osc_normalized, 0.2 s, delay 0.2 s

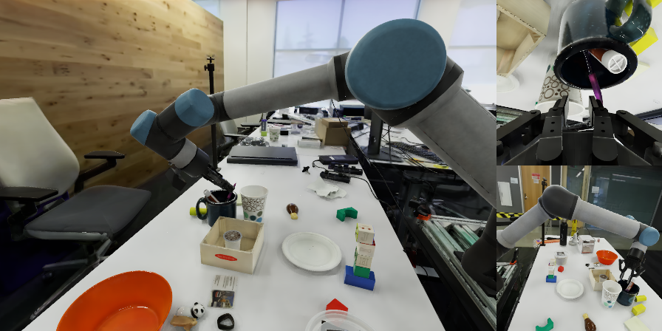R 679 -73 136, -50 -52 -69, 70 -71 2, 26. Camera 445 553 437, 24 -91 -34, -97 -26 1

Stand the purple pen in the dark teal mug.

[0.032, 0.025, 0.111, 0.000, 0.000, 0.000, 0.40]
